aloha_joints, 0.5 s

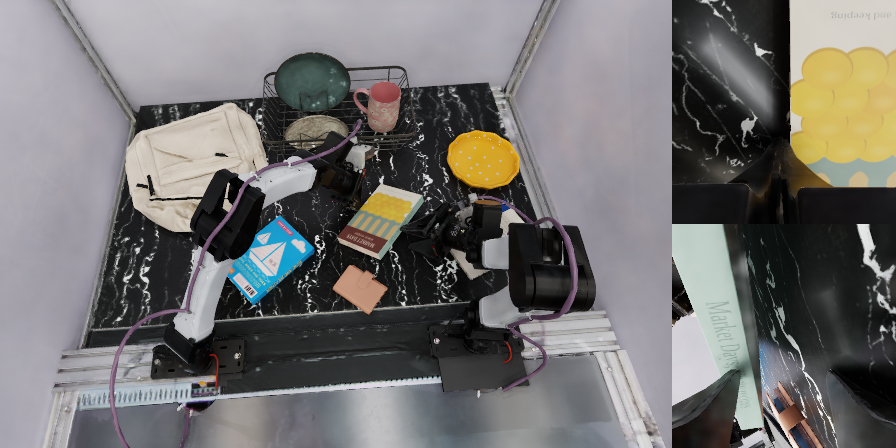R joints -9 83 13 25 -46 54, 251 -199 36, 58 64 -50, -34 -37 -87, 61. L joints -40 133 98 -25 22 -12, 359 -82 17, 14 -59 -79, -59 -69 41, 0. Camera -188 -5 932, 48 -1 -88, -7 -100 -2
[-0.701, 2.313, 1.716, -0.432, 0.377, -0.215, 0.00, -0.148, 1.456, 0.226, 0.429, -0.800, 0.944, 0.69]

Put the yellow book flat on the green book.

[-0.716, 2.319, 1.729, -0.444, 0.428, -0.215, 0.00, -0.135, 1.584, 0.156, 0.898, -0.855, 1.130, 0.49]
